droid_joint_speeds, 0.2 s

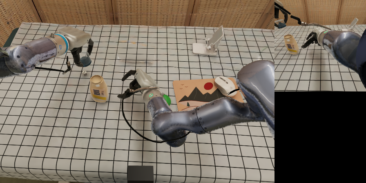R joints 74 -112 19 -79 -12 66 -6, 435 82 89, 5 92 -38, 99 -8 -7, 72, tips -18 86 128, -31 145 142, -36 80 97, -44 81 71, -62 81 66. L joints -78 -61 9 -100 17 41 33, 491 212 172, -4 -13 -99, 95 -31 0, 43, tips 1 93 124, 19 128 147, 22 76 85, 36 79 71, 53 80 66. Camera 8 -1 699, 56 4 -83, 5 -100 -1

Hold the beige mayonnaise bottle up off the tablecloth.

[0.00, 0.00, -0.01, 0.00, 0.00, 0.00, 0.01, 0.24, 0.000, 0.000, 0.000, 0.000, 0.000, 0.000, 0.000, 0.000, 0.000, 0.000, 0.000, 0.000, 0.000, 0.000, 0.000, 0.01, 0.01, 0.00, 0.01, 0.03, 0.00, -0.02, 1.00, 0.000, 0.000, 0.000, 0.000, 0.000, 0.000, 0.000, 0.000, 0.000, 0.000, 0.000, 0.000, 0.000, 0.000, 0.000]
